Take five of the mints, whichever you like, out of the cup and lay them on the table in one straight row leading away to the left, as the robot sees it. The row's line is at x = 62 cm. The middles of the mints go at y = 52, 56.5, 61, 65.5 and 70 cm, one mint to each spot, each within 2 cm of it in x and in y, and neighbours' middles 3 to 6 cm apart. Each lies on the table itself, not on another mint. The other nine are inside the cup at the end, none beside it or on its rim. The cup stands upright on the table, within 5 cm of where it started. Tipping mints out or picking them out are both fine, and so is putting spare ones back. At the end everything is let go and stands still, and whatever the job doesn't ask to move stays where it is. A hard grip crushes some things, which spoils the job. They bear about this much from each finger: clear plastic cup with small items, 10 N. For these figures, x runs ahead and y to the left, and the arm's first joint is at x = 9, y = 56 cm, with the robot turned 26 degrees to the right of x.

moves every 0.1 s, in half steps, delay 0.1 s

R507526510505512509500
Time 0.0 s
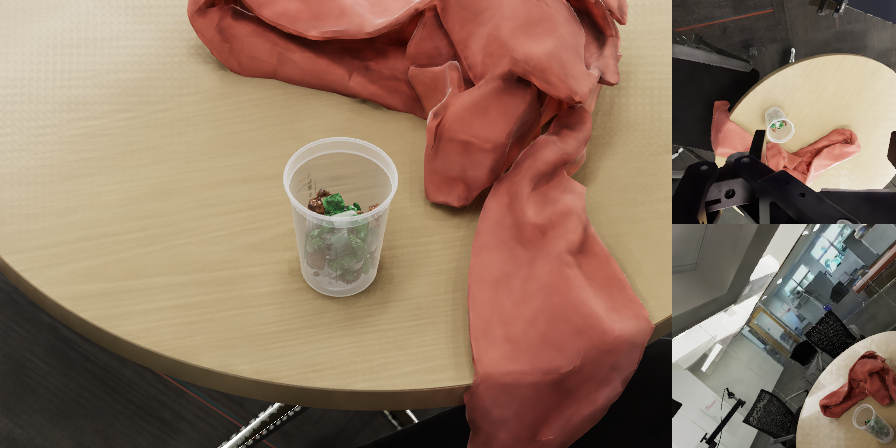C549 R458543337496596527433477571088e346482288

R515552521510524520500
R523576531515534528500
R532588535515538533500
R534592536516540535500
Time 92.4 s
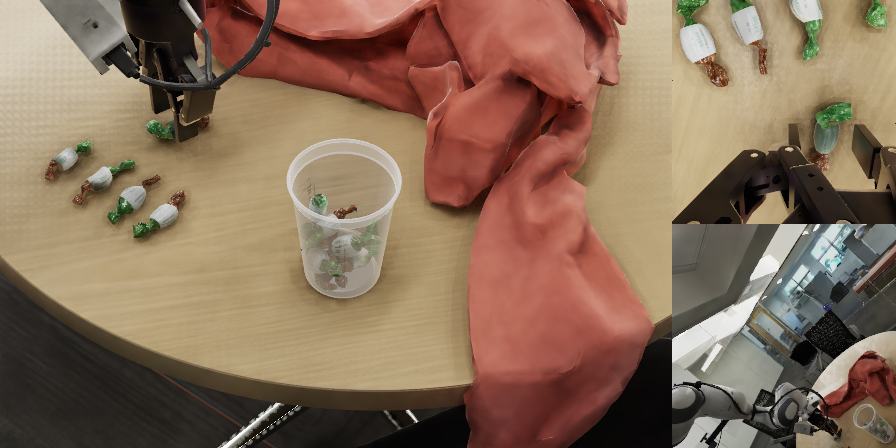C549 R462689448498600497443501582044e412537391

R514522515504502495500
R514520515504500495500
R514520515504500495500
R514520515504500495500
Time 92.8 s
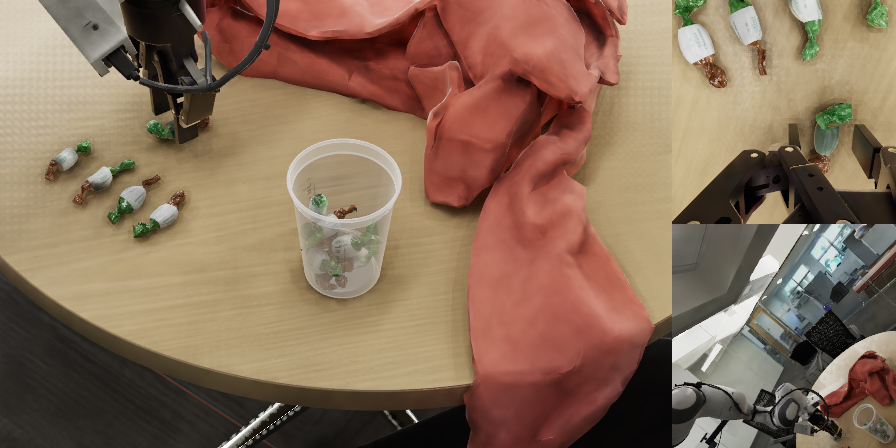C549 R462689449498600498443501582044e412539391

R511520512
R509516509
R505508506
R505502504
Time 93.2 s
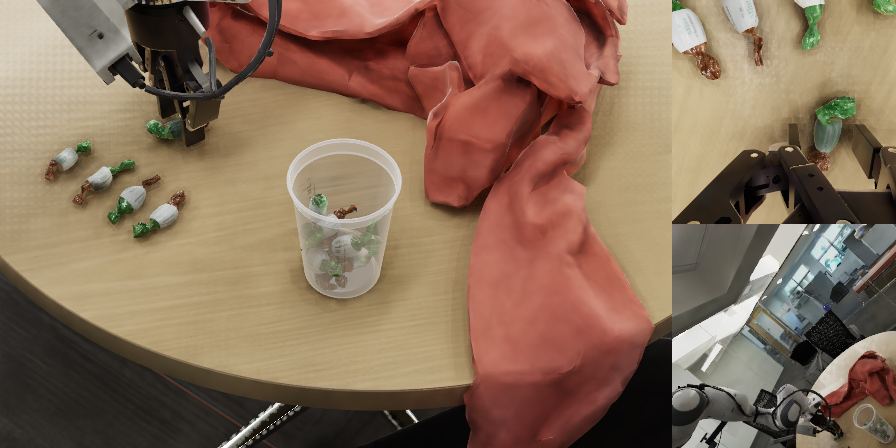C549 R464692450500600499443501582044e413541391

R501496502
R498494501
R497496499
R495496498
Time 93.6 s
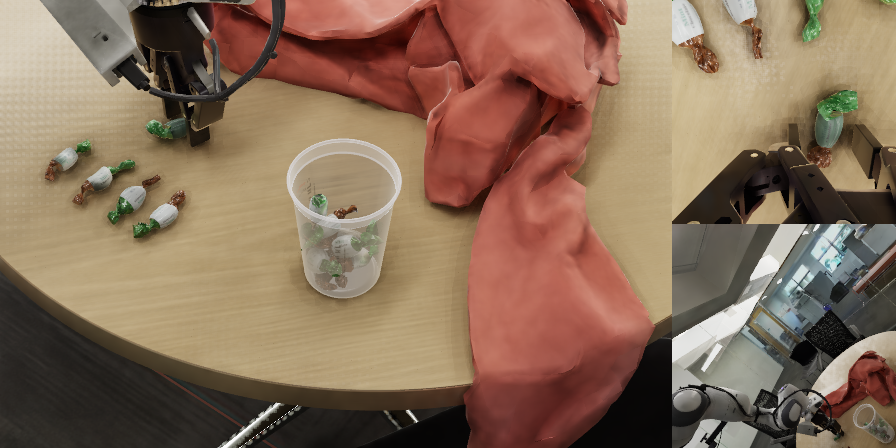C549 R464692451501600499443501582044e413542391

R495496498
R495496498
R495496498
R495496498
R496496497
R498496496
R498496496
R498496496
R498496496498500501460
R497496495498500501460
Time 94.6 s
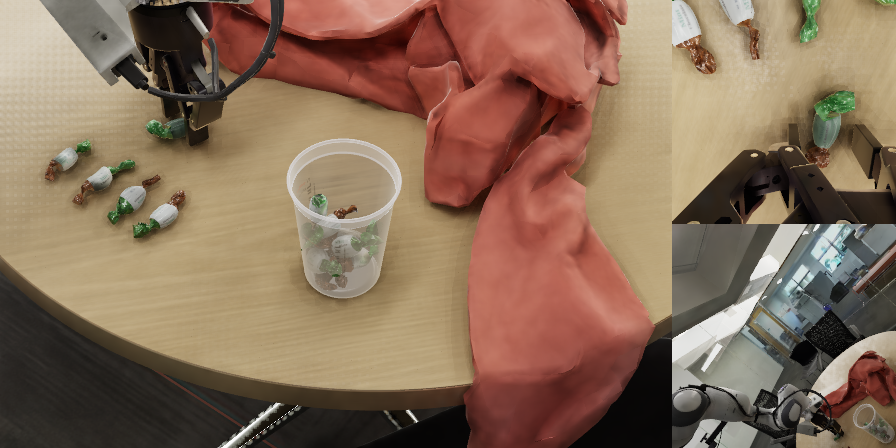C549 R464692451500600500444501583036e413542391

R497498495498500501460
R497498495498500501468
R497498495498500501477
R498498496498500501481
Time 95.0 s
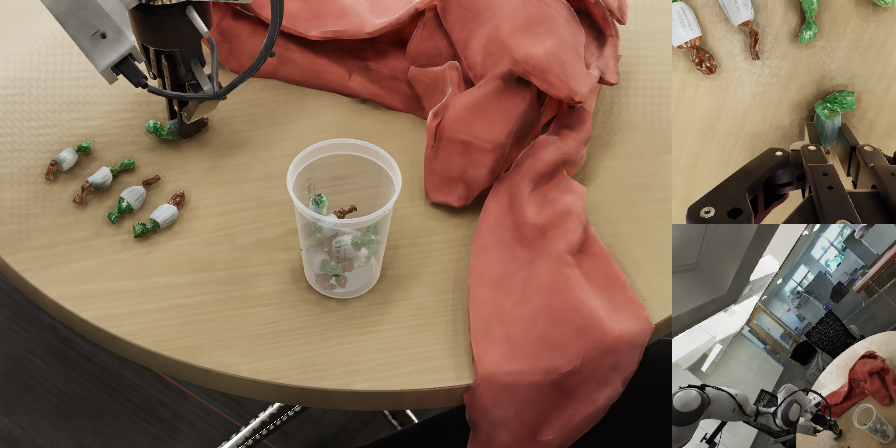C549 R464691451500600499444501583018e413541391

R499500498499500498481
R502500499499500498481
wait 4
R500480500499498498490
R499460498499496498490
R470450495499484498490
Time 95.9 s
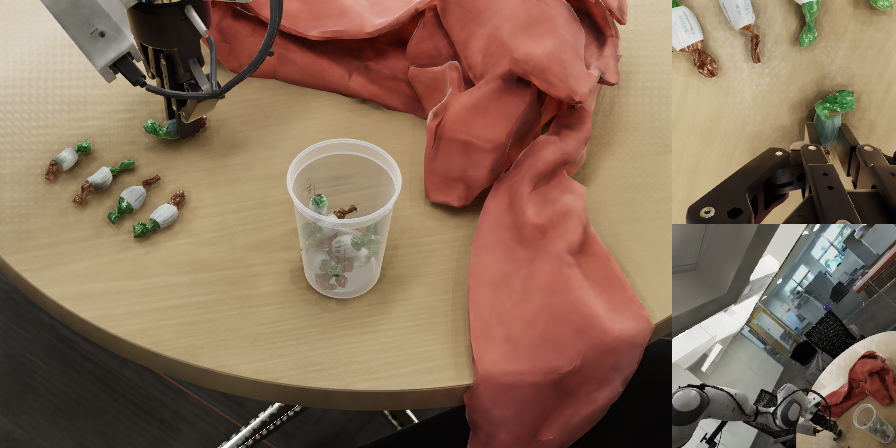C549 R464689451500600499443501582018e412538391

R444446491499474498490
R434456489500470500490
R418470486502466499490
R411484485502462499490
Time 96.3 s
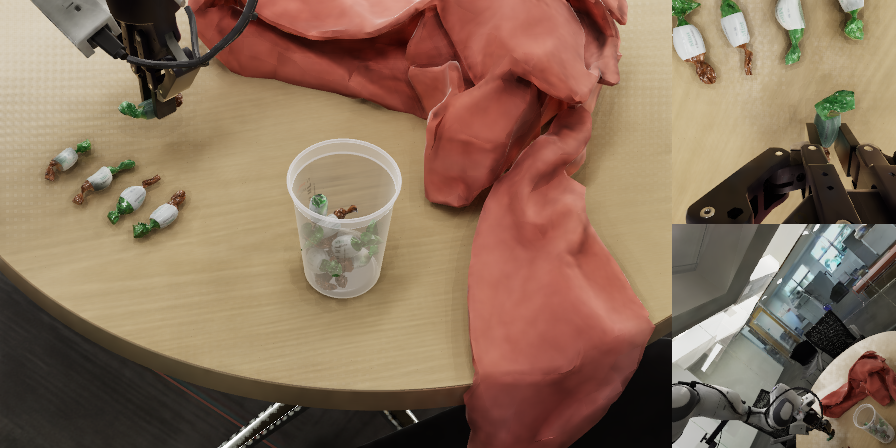C549 R454683450500600498434501575018e408532391

R412492482502462499490
R410496483502460499490
R410496486502460499490
R418494488504462498490
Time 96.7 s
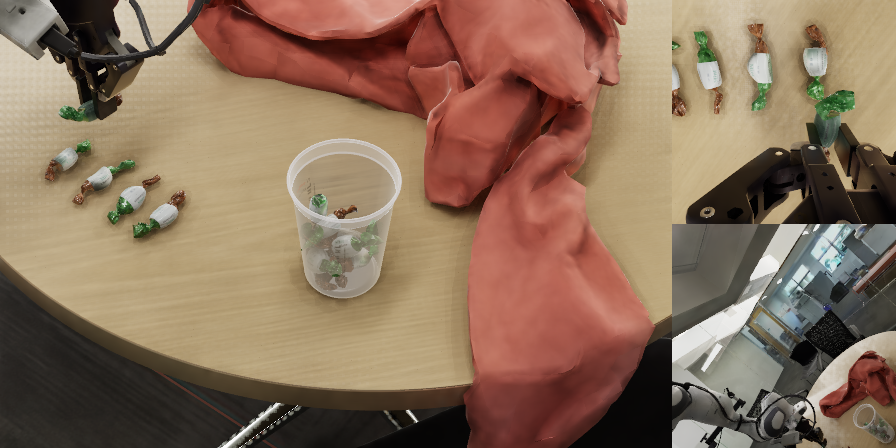C549 R441684448500600497423502564018e404527392

R427506490504466498490
R436518493504470498490
R460532496504478498490
R482540500504484498490
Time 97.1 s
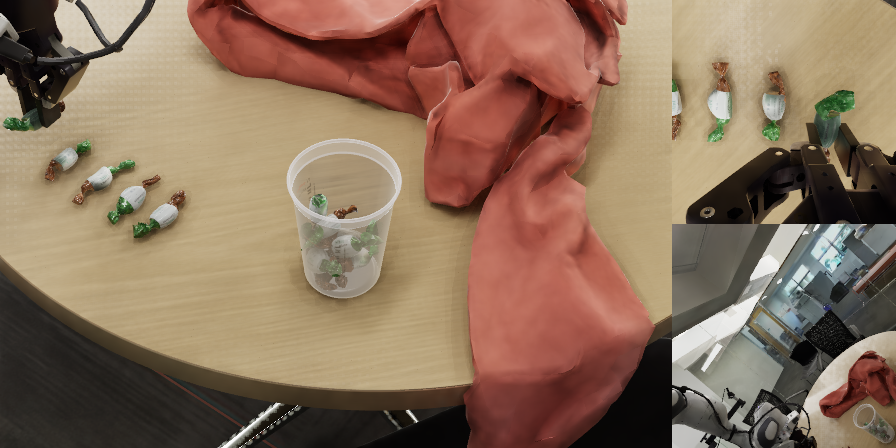C549 R429685446500600497415501553018e400526392

R500542504504490498490
R511544508504492498490
R513536512505492497490
R514530518506494499490
